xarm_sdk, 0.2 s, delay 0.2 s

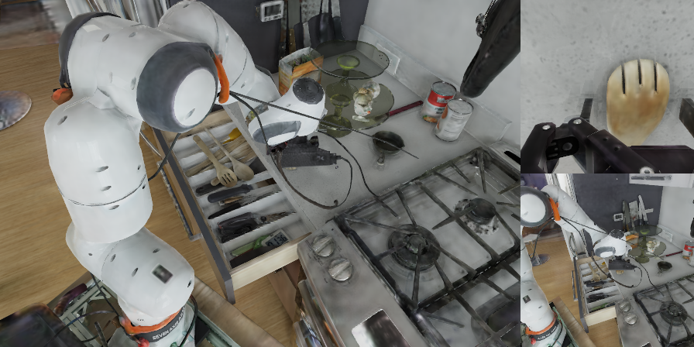R 546 32 10, 24 24 -94, -68 74 2, 80. Camera -89 -359 779, 52 41 -75, 62 -78 0
arm.set_servo_cartesian([545.5, 32.0, 9.7, 178.9, 19.8, -137.9])
arm.set_gripper_position(791)

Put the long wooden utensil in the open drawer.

arm.set_servo_cartesian([544.9, 30.8, 12.1, 179.6, 20.1, -137.8])
arm.set_gripper_position(790)
